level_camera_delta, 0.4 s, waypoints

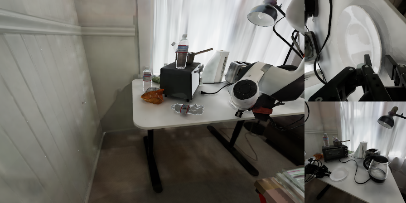R 515 353 605, 57 56 60, -39 83 -41, 28. Camera 381, 0 46 89, 100 0 0

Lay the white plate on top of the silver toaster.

R512505512499501501501
